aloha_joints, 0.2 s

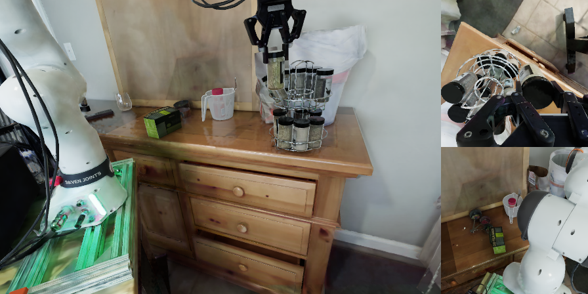R joints -3 -8 -8 -116 -2 111 -88, 520 -108 286, 4 -2 -100, -98 21 -4, 45. Camera 206 -599 347, 26 85 -46, 94 -34 -9
[-0.053, -0.136, -0.137, -2.026, -0.038, 1.944, -1.528, 0.52]

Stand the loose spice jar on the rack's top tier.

[-0.067, 0.124, -0.150, -1.714, 0.007, 1.856, -1.365, 0.06]
